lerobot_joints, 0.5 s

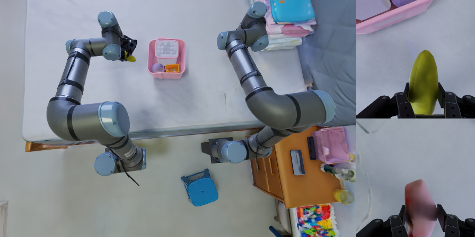R joints -86 -111 -90 -69 90 -129, 622 -430 159, 0 0 -100, 73 68 0, 54. L joints -88 -113 -90 -67 90 118, 631 226 135, -1 0 -100, -89 45 1, 46. Camera 90 -6 1091, 13 -5 -99, -9 -100 4
{"right_j1.pos": -86.2, "right_j2.pos": -111.0, "right_j3.pos": -90.4, "right_j4.pos": -69.1, "right_j5.pos": 90.0, "right_j6.pos": -129.3, "right_grip.pos": 61, "left_j1.pos": -88.3, "left_j2.pos": -113.4, "left_j3.pos": -90.2, "left_j4.pos": -66.6, "left_j5.pos": 89.9, "left_j6.pos": 118.2, "left_grip.pos": 52}

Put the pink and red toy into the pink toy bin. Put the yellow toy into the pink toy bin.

{"right_j1.pos": -86.2, "right_j2.pos": -110.8, "right_j3.pos": -90.5, "right_j4.pos": -68.9, "right_j5.pos": 90.1, "right_j6.pos": -129.4, "right_grip.pos": 16, "left_j1.pos": -90.0, "left_j2.pos": -112.9, "left_j3.pos": -89.8, "left_j4.pos": -67.2, "left_j5.pos": 89.9, "left_j6.pos": 116.6, "left_grip.pos": 7}
